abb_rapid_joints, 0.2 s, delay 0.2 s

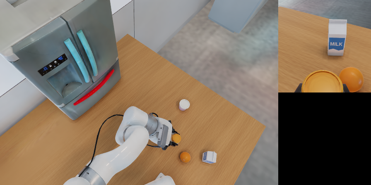R joints -116 -73 93 30 32 63 88, 140 -252 98, -67 -35 -66, -47 88 1, 41. Camera 158 -2 952, 29 -33 -90, -74 -68 1
MoveAbsJ [-116.2,-72.8,93.3,30.4,31.9,62.8,88.1], vmax, fine, tool0;
g_MoveTo 41.3;

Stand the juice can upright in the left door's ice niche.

MoveAbsJ [-115.6,-72.9,90.9,30.5,30.7,63.8,87.5], vmax, fine, tool0;
g_MoveTo 0.0;
